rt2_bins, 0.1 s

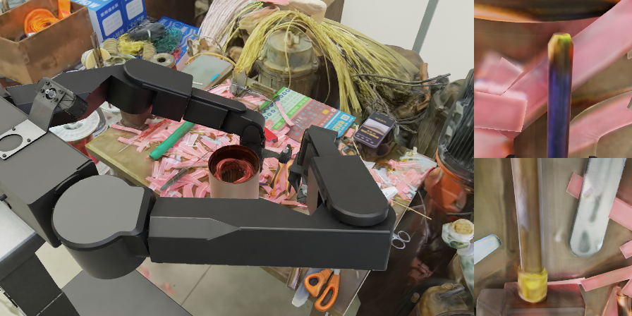R 441 -326 144, -1 0 -100, -26 97 1, 58. L 474 -126 16, -22 -12 -97, -85 -46 25, 29. Camera -156 -570 930, 54 42 -73, 61 -79 0

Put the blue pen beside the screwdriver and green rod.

0 128 128 128 128 128 128 106 129 128 128 128 128 128 182
